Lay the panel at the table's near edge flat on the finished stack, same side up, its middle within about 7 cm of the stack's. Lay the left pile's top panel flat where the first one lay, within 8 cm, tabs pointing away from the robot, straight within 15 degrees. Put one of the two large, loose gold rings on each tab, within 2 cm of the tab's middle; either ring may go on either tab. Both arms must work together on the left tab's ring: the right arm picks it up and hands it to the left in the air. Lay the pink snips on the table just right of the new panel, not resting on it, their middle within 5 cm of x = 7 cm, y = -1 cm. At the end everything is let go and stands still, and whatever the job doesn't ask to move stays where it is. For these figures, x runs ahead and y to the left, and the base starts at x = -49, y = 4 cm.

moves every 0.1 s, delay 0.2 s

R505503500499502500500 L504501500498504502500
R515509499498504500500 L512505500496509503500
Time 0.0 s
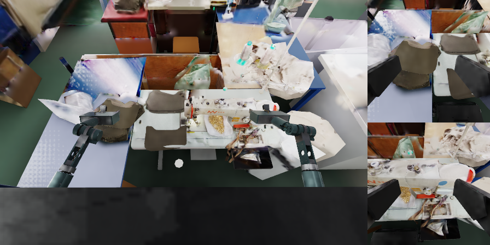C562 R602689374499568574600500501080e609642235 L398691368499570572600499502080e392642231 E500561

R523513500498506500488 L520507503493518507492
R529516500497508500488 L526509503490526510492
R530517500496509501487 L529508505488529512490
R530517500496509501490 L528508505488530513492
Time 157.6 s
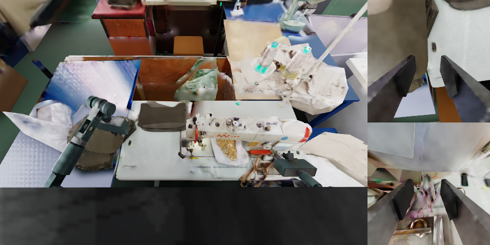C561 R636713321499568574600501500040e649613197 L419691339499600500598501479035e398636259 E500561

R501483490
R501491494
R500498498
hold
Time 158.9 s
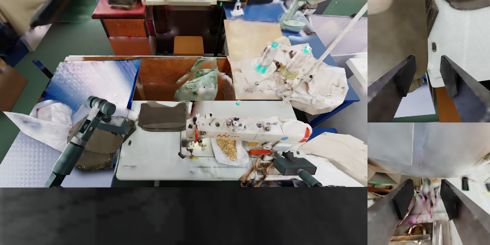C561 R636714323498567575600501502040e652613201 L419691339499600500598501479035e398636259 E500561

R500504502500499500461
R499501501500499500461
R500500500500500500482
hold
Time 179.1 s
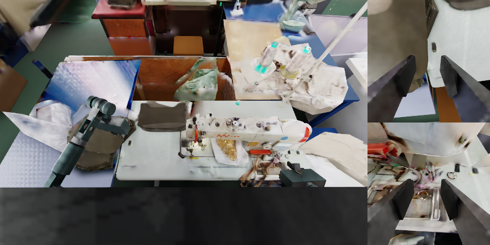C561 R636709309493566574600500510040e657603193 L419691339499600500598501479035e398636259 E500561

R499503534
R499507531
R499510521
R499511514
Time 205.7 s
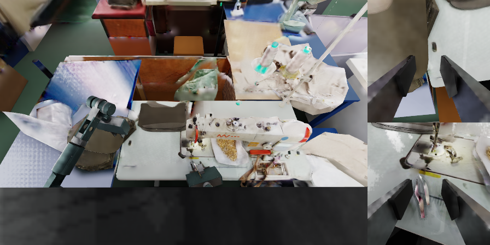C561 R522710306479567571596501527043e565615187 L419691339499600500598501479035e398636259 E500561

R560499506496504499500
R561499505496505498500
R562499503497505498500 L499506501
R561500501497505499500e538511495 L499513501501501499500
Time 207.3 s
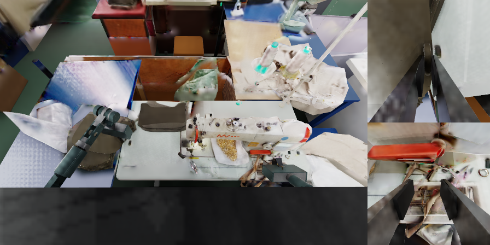C561 R620707306497581559600502501039e616620183 L418706340500600501597500478008e397637257 E500561

R518510500
R508513503
R501508503
R500502501
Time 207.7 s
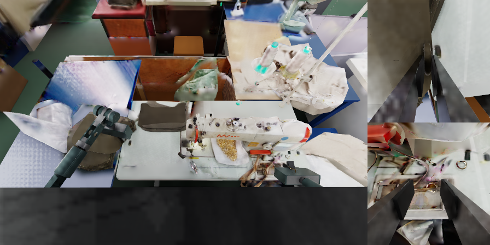C561 R630712305499581558600501500039e625618183 L418706340500600501597500478008e397637257 E500561

hold
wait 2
L501493499
L502487498
L507482496500499498492
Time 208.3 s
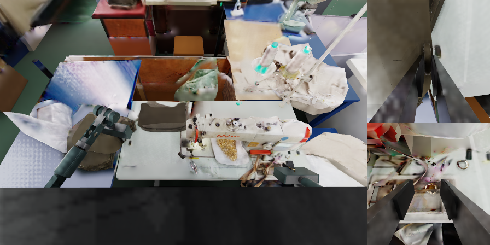C561 R631712305499581558600501500039e625618184 L418705340500600500597500478008e397637257 E500561

L511478493500498498492
L521483489500497498492
L530488486500497497492
L537494483500498497492
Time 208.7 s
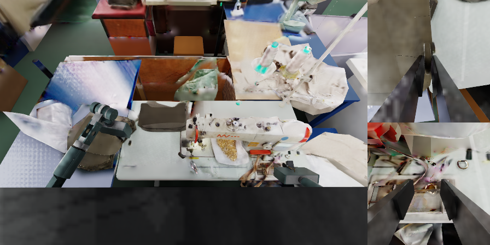C561 R631712305499581558600501500039e625618184 L423697337502600501598498480008e400637255 E500561

L540499483500498497492
Re495503501 L541501481499497497492e510502492
Re495503501 L540501481499497498492e506501494
L539502482500498498492
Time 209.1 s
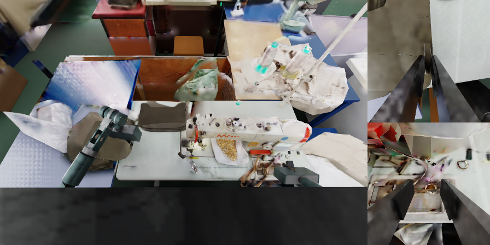C561 R630712305499581558600501501039e625618184 L437696331506600500599495484008e406639251 E500561

L540503482500498497492
L540504482499498497492
L540504482499497498492e504500499
L541505484499497498492e500500503
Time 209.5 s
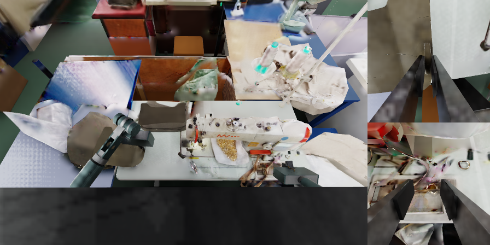C561 R630712305499581559600501501039e624618184 L454697324509600500599491488008e411639248 E500561

L539506486500498498492
L541506489500498497492
L542508490499498497492e508498509
L542510492499497498492e504498515
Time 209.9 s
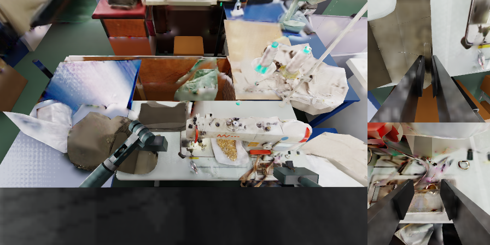C561 R630712305499581559600501501039e624619184 L473699317513599500599487492008e415639248 E500561

L539512494500498498492
R495507502499500500500 L533513495500498498492
R490513503 L528513495500498498492e504497512
R490517506 L524514495e499498515
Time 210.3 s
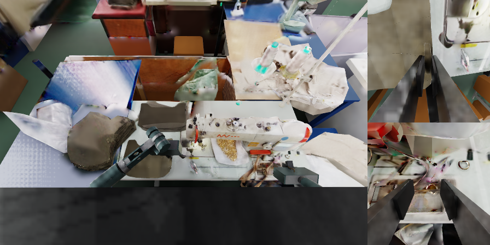C561 R630713306499581558600501501039e624619185 L488704314516599500599484496008e419638251 E500561

R493520507 L519516497500499499492
R497514506 L520517496
R498508503 L520517495500498499492
R500504502 L517514496e502497510
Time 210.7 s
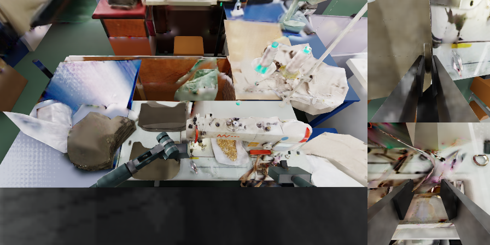C561 R627720308499581558600500501039e621622188 L499711312519598500598481498008e422637255 E500561

L513511496499499499492e499498512
R496501497 L505506500500500500522
R493501493 L501502500500500500522
R492501492 L500500500500500500510
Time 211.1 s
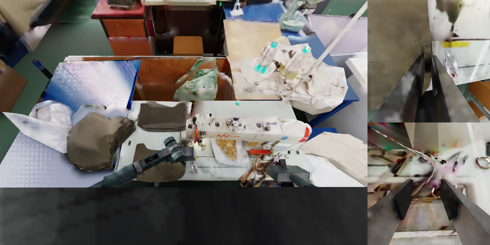C561 R627720309499581559600500501039e621623189 L504716311520598500598480500014e424636257 E500561

R490501491
R490501491 Le495500505
R491501491 Le494500505
R495501495
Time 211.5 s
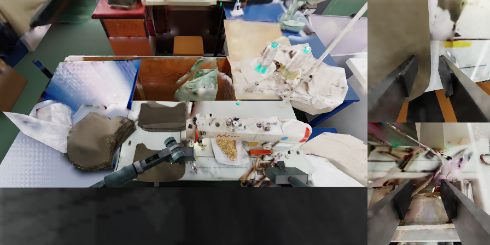C561 R624720306500581559600500501039e618622187 L505716311520598500598480500030e424636258 E500561

R498501498
hold
hold
R500495499
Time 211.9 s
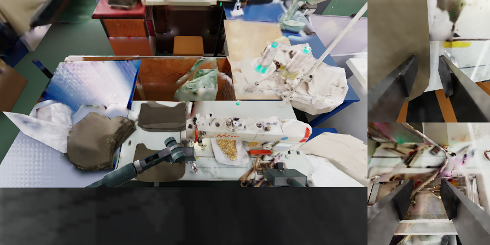C561 R623720305500581559600500501039e617622186 L505716311520598500598480500030e423636259 E500561

R501489499
R503490500491505501500
R506492500484509502500
R509489506480514504500
R511492504475515504500
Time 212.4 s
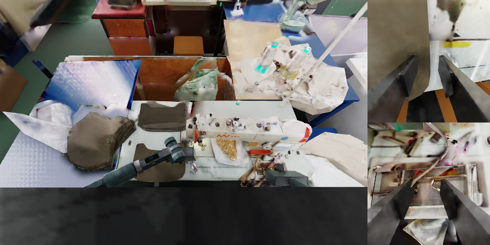C561 R623718302500589546600502494039e612625191 L505716311520598500598480500030e423636259 E500561

R511490508476515504500
R510491507477515504500
R507493507484510503500
R505495508491506502500
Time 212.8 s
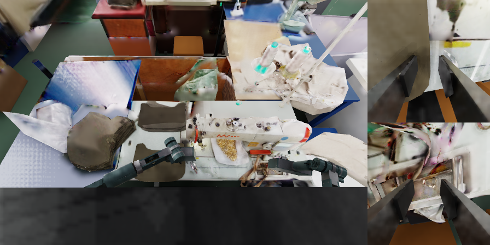C561 R626716301501599513597502474039e606635208 L505716311520598500598480500030e423636259 E500561

R502498503495503501500
hold
hold
hold
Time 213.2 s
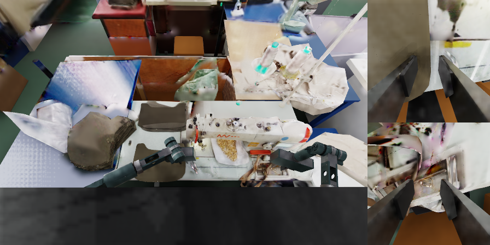C561 R628714303499600500594501467039e608638220 L505716311520598500598480500030e423636259 E500561

hold
R500506499501500500500
R499512499
R499516498
R499519498
R499514499
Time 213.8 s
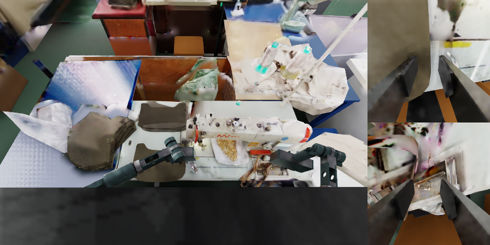C561 R629718303500600501594500466039e608638220 L505716311520598500598480500030e423636259 E500561

R499507499
R499504500
R500504500
R500502500501500500462
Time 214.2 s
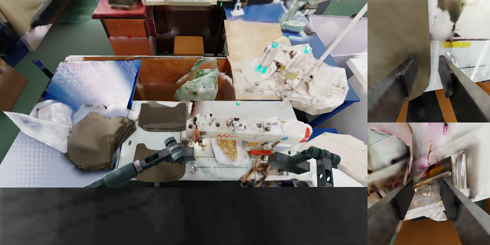C561 R629722302500600501594500466039e607638220 L505716311520598500598480500030e423636259 E500561

R499501500501499500462
R498501499500499500477
R500500499500500500477
R499500500500500500477
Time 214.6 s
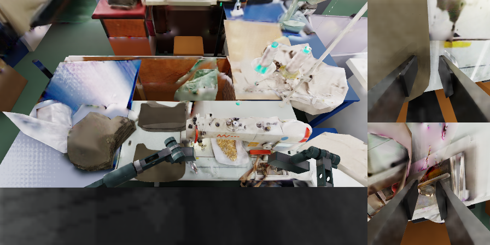C561 R629722303500600502594500466025e607638220 L505716311520598500598480500030e423636259 E500561

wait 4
R499494500500500500506 L499494499
R500487500 L498488499
R498476500 L494479496500500497500
R494467501 L490472494500499495500
R476475503500502503500 L478469489500499484500
